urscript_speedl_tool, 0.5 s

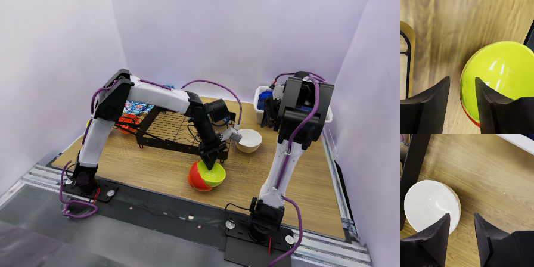R 279 533 695, -30 77 56, 95 22 20, 34. L 42 598 529, 42 85 -31, 1 -35 -94, 36. Camera 652, 0 65 76, 100 0 0

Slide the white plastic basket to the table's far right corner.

speedl(in_tool([-0.015, 0.000, 0.019, 0.01, 0.00, -0.02]), a=5) # right
rq_move(148) # right
speedl(in_tool([-0.003, 0.000, 0.003, -0.01, -0.02, -0.01]), a=5) # left
rq_move(147) # left
